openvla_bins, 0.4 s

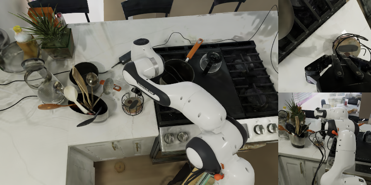R 3 6 1051, -1 65 76, -57 62 -54, 6. Camera 1031, 0 -46 -89

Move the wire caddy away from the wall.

128 112 140 154 126 128 0
